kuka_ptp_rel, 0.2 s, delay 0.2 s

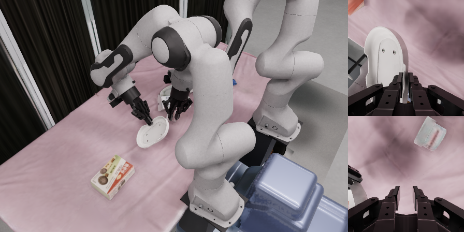R joints -52 22 93 -154 -33 161 52, 284 110 130, 2 28 -96, -46 -85 -26, 21. L joints -32 22 26 -121 -11 91 -78, 348 195 125, -76 1 -64, 37 -81 -45, 8. Camera -231 731 1086, 41 -50 -76, -76 -65 1

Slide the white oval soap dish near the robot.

R: PTP_REL {A1 -1.90, A2 4.40, A3 0.30, A4 1.57, A5 -3.07, A6 -4.97, A7 -10.17}
R: GRIP(27.3)
L: PTP_REL {A1 -1.34, A2 -1.03, A3 2.08, A4 -1.89, A5 -1.50, A6 3.02, A7 -13.64}
L: GRIP(0.3)
